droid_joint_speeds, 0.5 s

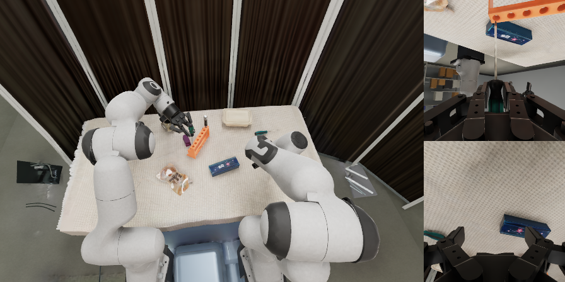R joints -9 -27 0 -169 35 155 63, 371 -291 180, 30 20 -93, -55 83 0, 85. L joints -2 39 -1 -84 -43 75 -86, 531 40 227, -63 -64 -44, 72 -70 -1, 21. Camera -172 -26 1158, 57 -3 -82, -7 -100 -1

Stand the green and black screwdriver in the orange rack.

[0.00, 0.00, 0.00, 0.00, 0.00, 0.00, 0.00, 0.00, -0.01, 0.07, 0.00, 0.01, 0.01, 0.05, 0.05, 1.00]
